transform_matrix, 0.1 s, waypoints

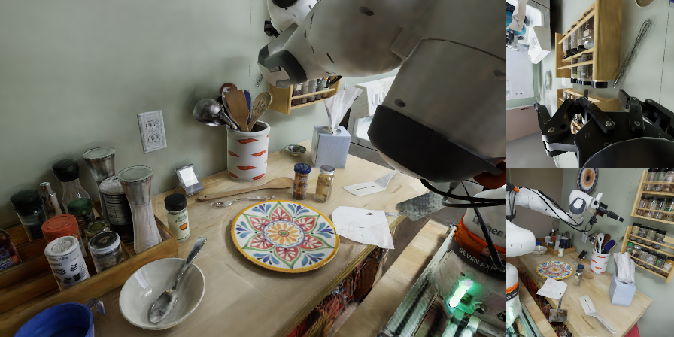R 619 -106 446, 58 -78 -25, 80 60 -1, 65. Camera 24 616 467, 64 -62 -46, -69 -73 3
matrix: -0.161 0.800 0.578 0.619 0.194 0.600 -0.776 -0.106 -0.968 -0.013 -0.252 0.446; gripper: 0.065

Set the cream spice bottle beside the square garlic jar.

matrix: -0.164 0.793 0.587 0.625 0.207 0.610 -0.765 -0.103 -0.964 -0.004 -0.264 0.448
